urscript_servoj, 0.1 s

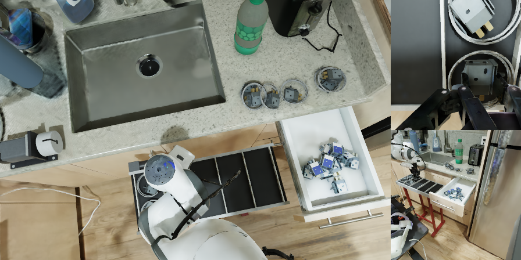R joints 20 38 9 -114 -12 152 27, 523 298 -103, 0 1 -100, -16 99 1, 36. Camera 444 181 850, 26 5 -97, -4 -100 -6
servoj([0.3517, 0.6654, 0.1492, -1.9973, -0.2017, 2.6524, 0.4738])
rq_move(152)

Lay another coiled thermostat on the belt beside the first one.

servoj([0.3635, 0.6807, 0.1407, -1.9615, -0.2085, 2.6406, 0.4839])
rq_move(254)
